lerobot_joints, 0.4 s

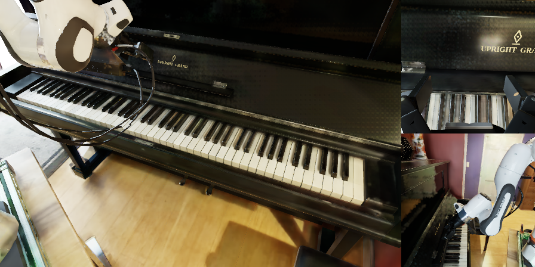R joints 18 13 2 -150 -7 205 0, 538 221 116, 58 28 -76, 45 -89 2, 88. Camera 222 -478 500, 43 57 -70, 76 -65 -6
{"j1.pos": 18.3, "j2.pos": 13.5, "j3.pos": 1.5, "j4.pos": -149.9, "j5.pos": -7.4, "j6.pos": 205.1, "j7.pos": 0.2, "grip.pos": 100}

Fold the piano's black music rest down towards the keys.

{"j1.pos": 16.7, "j2.pos": 8.4, "j3.pos": 2.8, "j4.pos": -153.8, "j5.pos": -8.4, "j6.pos": 202.6, "j7.pos": 2.2, "grip.pos": 100}
